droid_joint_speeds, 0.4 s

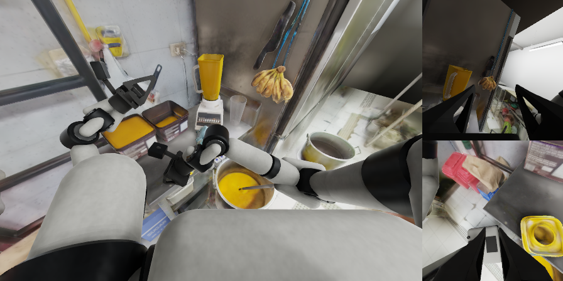R joints -24 11 -63 -125 41 75 2, 293 205 121, -4 66 -75, 98 -13 -17, 24. L joints 7 21 42 -129 71 49 -58, 486 239 376, 45 -78 44, -89 -34 32, 74. Torso joints 705. Base. Camera 66 60 544, 69 0 -72, 0 -100 1

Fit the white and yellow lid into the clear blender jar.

[0.00, 0.00, 0.00, 0.00, 0.00, 0.00, 0.00, 0.75, 0.00, 0.00, 0.00, 0.00, 0.00, 0.00, 0.00, 0.17, 0.000, 0.047, -0.016, 0.000]
